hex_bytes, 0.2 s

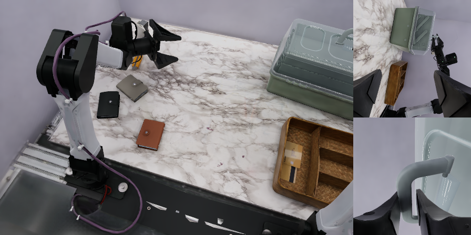R 574 468 578, 53 43 73, -19 90 -39, 21. L -13 559 628, 89 19 42, 14 -98 13, 79. Camera 714, -1 85 52, 100 1 0

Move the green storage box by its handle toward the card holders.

73F74B76187B7657DEE59800800800800800800066
